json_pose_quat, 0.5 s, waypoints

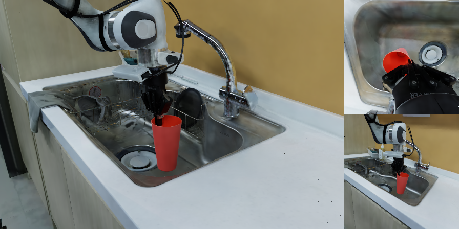R 640 129 290, -1 -12 -99, -2 99 -12, 4. Camera 183 -538 663, 56 73 -40, 79 -61 0
{"arm": {"position": [0.640, 0.129, 0.290], "rotation": [0.006, 0.009, -0.998, 0.062], "gripper": 0.004}}

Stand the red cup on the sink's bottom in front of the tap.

{"arm": {"position": [0.646, 0.127, 0.241], "rotation": [0.002, -0.002, -0.997, 0.080], "gripper": 0.000}}
